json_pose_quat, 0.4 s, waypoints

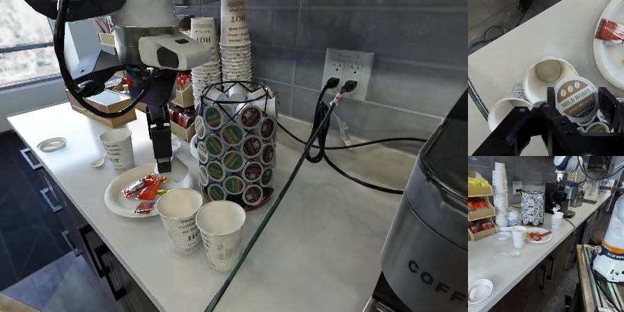R 330 -327 203, -2 5 -100, 76 65 2, 50. Camera 2 -615 456, 78 35 -52, 40 -92 -3
{"arm": {"position": [0.330, -0.327, 0.203], "rotation": [0.019, -0.420, -0.907, -0.020], "gripper": 0.050}}

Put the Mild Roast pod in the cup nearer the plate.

{"arm": {"position": [0.324, -0.340, 0.189], "rotation": [0.101, -0.408, -0.906, -0.046], "gripper": 0.009}}
